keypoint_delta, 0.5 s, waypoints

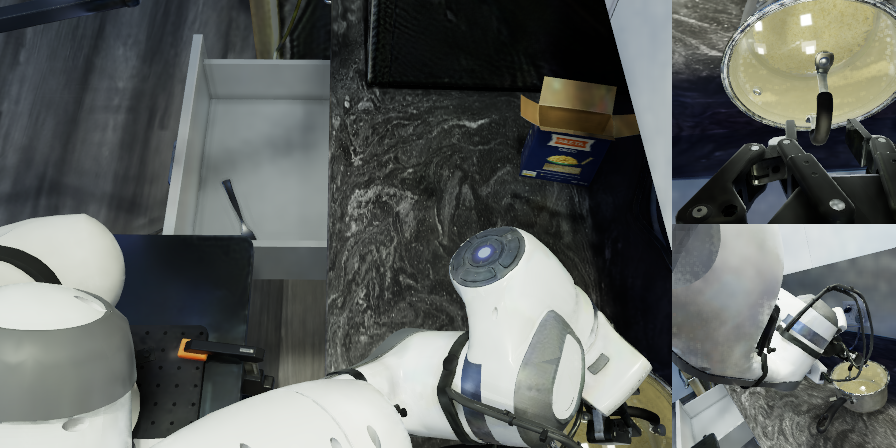R 329 825 276, 58 80 -13, 19 2 98, 45. Camera 981, 0 84 54, 100 0 0

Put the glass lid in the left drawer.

R510511498499500496502499504
